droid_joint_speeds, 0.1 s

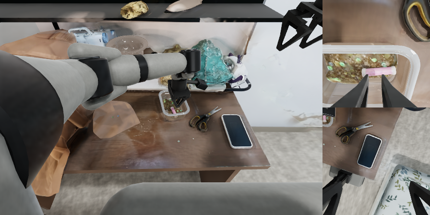R joints -94 57 -62 -83 57 89 -46, 477 -298 339, 13 14 -98, 35 -93 -9, 89. L joints -62 6 -68 -75 -2 67 -65, 535 -13 58, -1 -1 -100, -98 -19 1, 17. Torso joints 579. Base. Camera 62 58 527, 69 -1 -72, 0 -100 1

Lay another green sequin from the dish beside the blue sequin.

[0.00, 0.00, 0.00, 0.00, 0.00, 0.00, 0.00, 0.01, 0.05, -0.06, 0.00, 0.09, -0.04, 0.00, 0.03, 0.81, 0.000, 0.000, 0.000, 0.00]
